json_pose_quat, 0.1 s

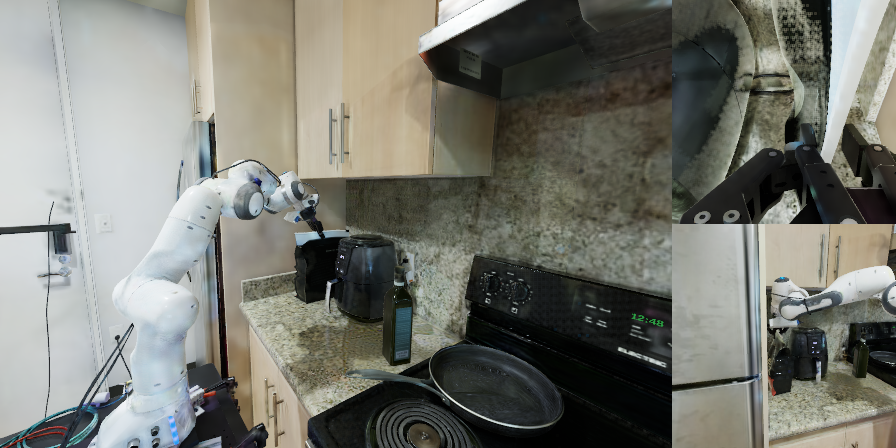R 721 350 308, 49 -10 -87, 19 98 -1, 26. Camera -43 -743 558, 61 78 -14, 79 -62 0
{"arm": {"position": [0.721, 0.350, 0.308], "rotation": [0.255, 0.090, 0.962, -0.029], "gripper": 0.026}}

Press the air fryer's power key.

{"arm": {"position": [0.724, 0.352, 0.309], "rotation": [0.256, 0.093, 0.962, -0.028]}}
